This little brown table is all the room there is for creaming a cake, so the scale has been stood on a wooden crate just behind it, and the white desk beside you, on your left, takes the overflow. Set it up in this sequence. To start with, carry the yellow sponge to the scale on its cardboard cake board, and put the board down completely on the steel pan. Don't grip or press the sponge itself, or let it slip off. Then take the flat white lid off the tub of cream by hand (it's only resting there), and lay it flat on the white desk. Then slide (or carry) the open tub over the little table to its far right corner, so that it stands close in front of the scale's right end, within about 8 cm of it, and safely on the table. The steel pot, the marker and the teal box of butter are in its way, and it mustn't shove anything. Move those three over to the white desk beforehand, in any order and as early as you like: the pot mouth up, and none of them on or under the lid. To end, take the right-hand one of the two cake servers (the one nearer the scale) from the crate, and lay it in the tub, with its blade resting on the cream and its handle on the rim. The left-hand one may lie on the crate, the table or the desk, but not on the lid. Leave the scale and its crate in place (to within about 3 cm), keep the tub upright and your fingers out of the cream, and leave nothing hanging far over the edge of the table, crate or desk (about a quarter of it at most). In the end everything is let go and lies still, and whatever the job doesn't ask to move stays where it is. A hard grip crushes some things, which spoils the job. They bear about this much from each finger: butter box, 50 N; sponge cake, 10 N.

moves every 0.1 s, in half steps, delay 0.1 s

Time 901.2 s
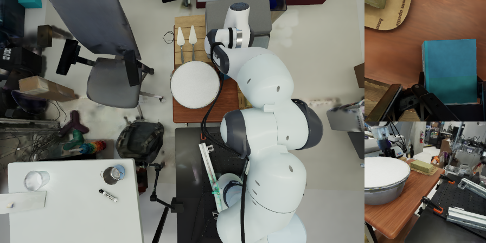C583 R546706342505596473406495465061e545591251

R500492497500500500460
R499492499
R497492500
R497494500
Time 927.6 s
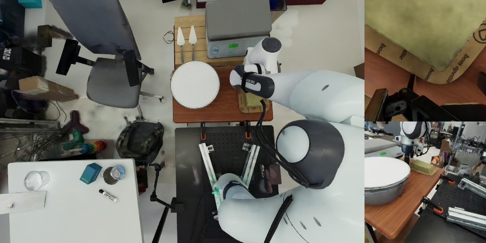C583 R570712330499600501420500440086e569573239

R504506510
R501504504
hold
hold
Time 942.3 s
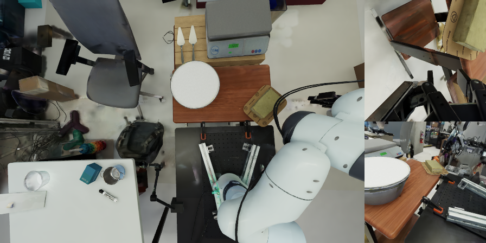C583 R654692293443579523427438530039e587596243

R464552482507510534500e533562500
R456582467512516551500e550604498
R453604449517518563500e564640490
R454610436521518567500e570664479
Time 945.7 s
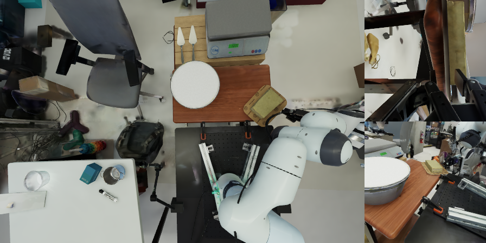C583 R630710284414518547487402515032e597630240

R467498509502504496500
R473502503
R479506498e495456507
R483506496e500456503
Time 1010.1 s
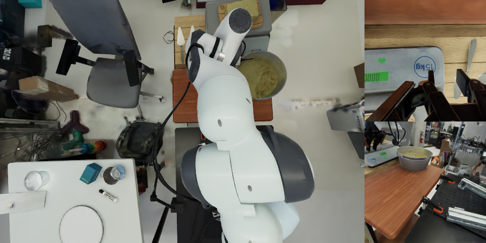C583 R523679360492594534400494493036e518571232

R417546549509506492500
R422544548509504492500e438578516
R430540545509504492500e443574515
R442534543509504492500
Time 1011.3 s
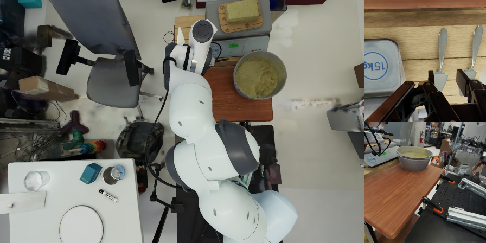C583 R502688368495591540400497495036e507584235

R482516519505502493500
R487512518505502493500
R491510517503502492500
R494508514502502493500
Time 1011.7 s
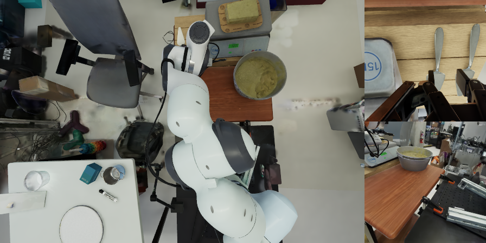C583 R500689369495591541400497496036e506586235

R495508513502500493500
R495508510502500493500
R495510510502500493500
R495510507
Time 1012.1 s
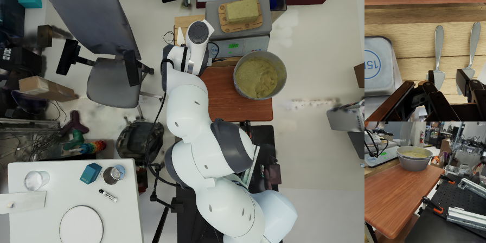C583 R500689370497591542400498496036e505587235

R496508504
R497506503
hold
hold
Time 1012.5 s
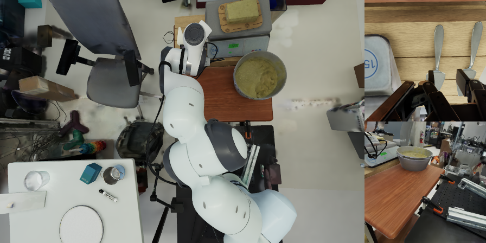C583 R499690370499590543400501496036e504589235

R503496497
R502496496
R500498497
R499498496
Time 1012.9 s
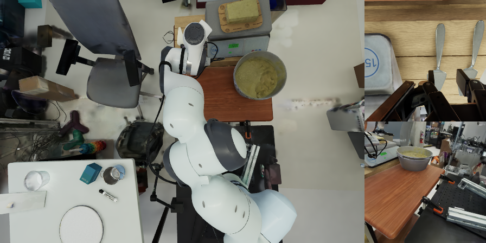C583 R500690371499590543400501496036e504590235

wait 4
R498518507
R498540515
R496560525
R496574534
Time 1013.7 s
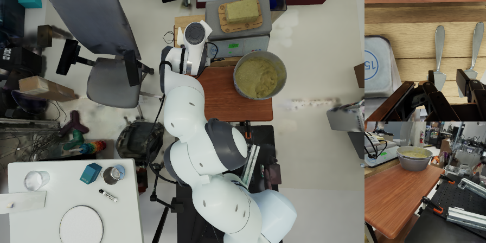C583 R500692371498591541400500496036e504591236

R496576537
R494572538
R492556532
R492546529
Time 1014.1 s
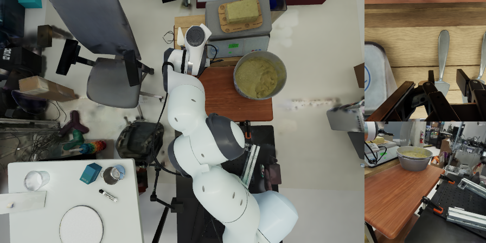C583 R500701374499591541400500496036e506598240

R492538527
R492534524
R492534521501502501500
R494534520
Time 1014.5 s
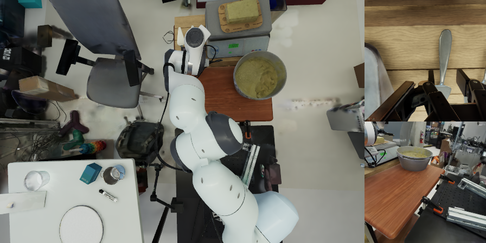C583 R500704376499591541400500496036e506602241

R494534517
R495530515
R494528514
R494524511
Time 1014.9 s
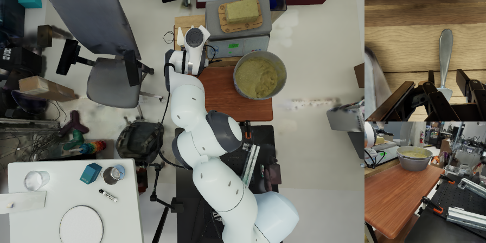C583 R500706377499591541400500497036e507605242

R495522510
R495520507
R495518507
R495516507503500500463
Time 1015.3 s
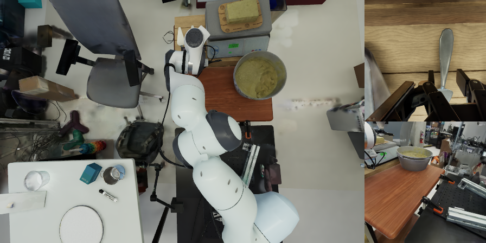C583 R500707378499591541400500497036e507606243

R495516507503500500463
R497516506503500500466
R498512504503500500476
R500506506503500500486
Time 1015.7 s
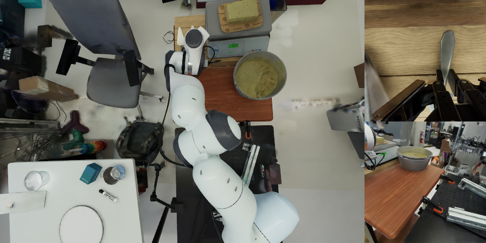C583 R499708378499591541400500497013e507608243

R500504503503500500487
R500504503501500499487
R500504500
R500504500
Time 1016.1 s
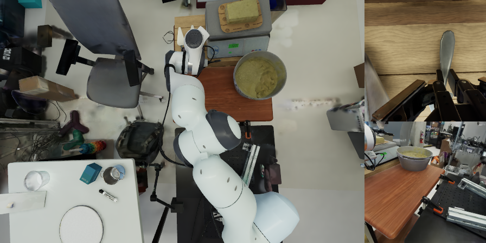C583 R499708378498591542400500497013e507608243

R501504499
R501504499
R501504499
R501504499
R501504499
R501504499
R503504497
R503504497
R503504497
R503504497
R503504497
R503504497
R503504497
R503504497
R503504497
R502484487
R502464479
R504426463
R506388448497502500490
R512354437494510500490
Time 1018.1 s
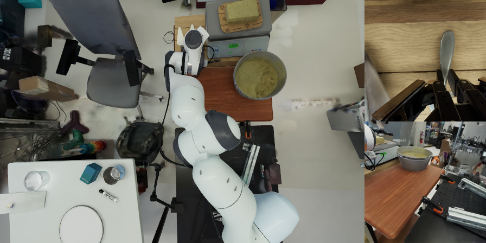C583 R499705379499590544400500497013e506605242

R512374440493510501490
R520372430489516502490
R530372426486524502490
R541360427484534501490
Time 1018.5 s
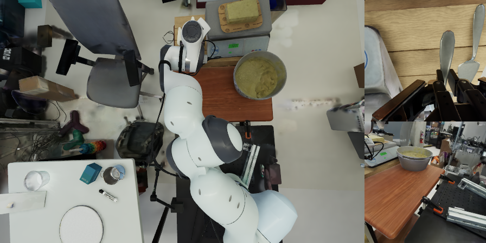C583 R499688376501590544400499504013e503594236

R547350424482540501490
R553348421480544502490
R570364408480548502490
R586380396481552503490e496408428
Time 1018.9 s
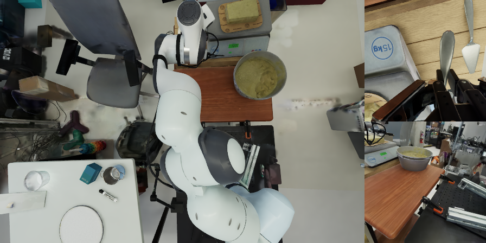C583 R504668371508592539403499523013e501584229

R594416389483548505490
R595444385483544505490
R588466389483538505490
R588480389484534506490
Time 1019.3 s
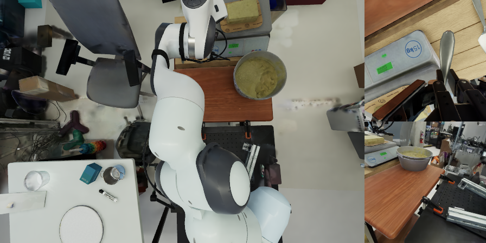C583 R516658361515593533410499544013e500576223

R585486389486532505490
R581488390487530507490
R578490387486530508490
R577490386487530509490
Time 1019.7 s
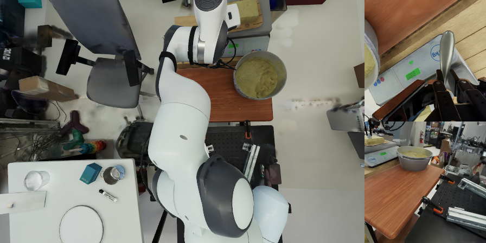C583 R527658353519594528418499557013e500572218

R575492387487528509490
R575494387485528511490
R575496387485526511490
R571498388487526512490
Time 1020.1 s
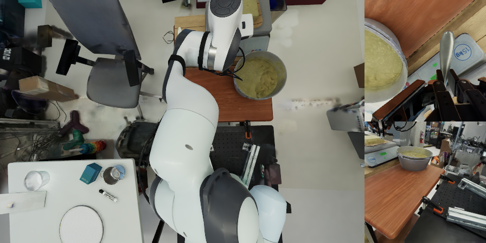C583 R539657343521595523426500568013e500568214

R571502388487526512490e522448453
R570504387487526512490e520450454
R565506391488524514490
R562510394489524515490
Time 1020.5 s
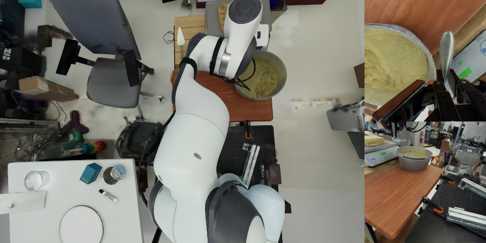C583 R551658333523596518435501576013e500565211

R561512392491524517490
R557512396491524517490
R546528406494522517490
R533538418494518517490
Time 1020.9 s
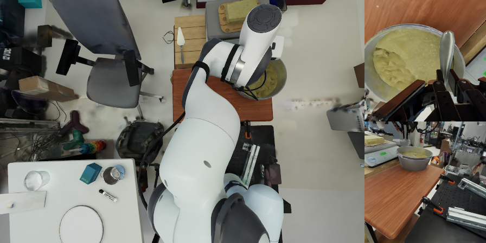C583 R562659323524596514444502583013e501564209

R521544429495514515490
R517542438497512514490
R509534451497510514490
R500534462498506513490
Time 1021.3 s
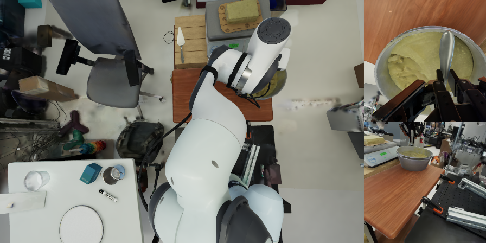C583 R567664317523597511449503586013e501563209

R494532470498504513490
R493532474498504513490
R492530477498504513490
R495528477498502513490
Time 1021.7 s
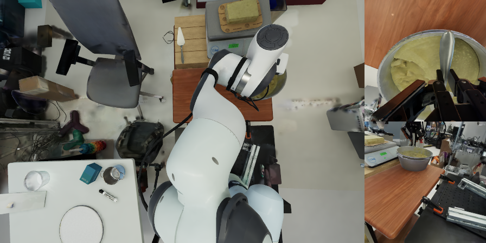C583 R567668316522597510450502586013e501563209

R495528477500502511490
R495524477500502511490e516486499
R494518479500502511490e516486496
R495512477498500510490
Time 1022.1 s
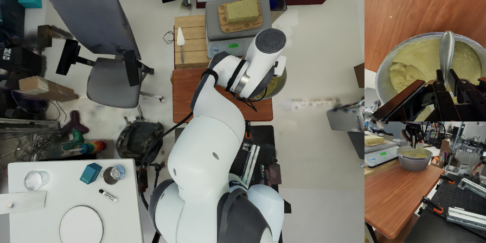C583 R566670315521597511451501587013e502564210

R498510480497500508490
R499508479497500508490
R499508479497500508490
R498508480497498508490
